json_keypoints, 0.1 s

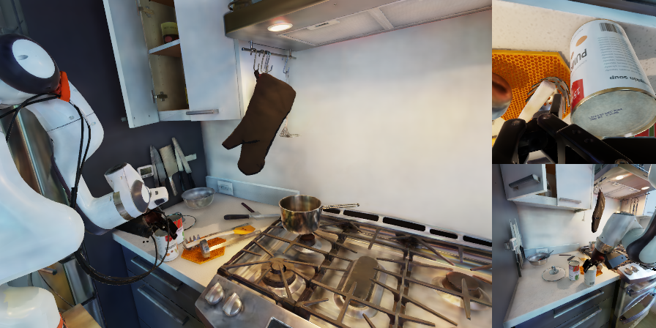R 438 225 91, 41 9 -91, -18 98 1, 88. Camera -4 -560 562, 75 61 -25, 61 -78 -8
{"arm": {"points": [388.2, 214.6, 199.4, 447.5, 172.4, 89.8, 427.6, 278.4, 91.3]}}

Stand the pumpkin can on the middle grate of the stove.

{"arm": {"points": [388.4, 215.4, 196.2, 448.5, 172.0, 87.6, 428.2, 277.8, 87.5]}}
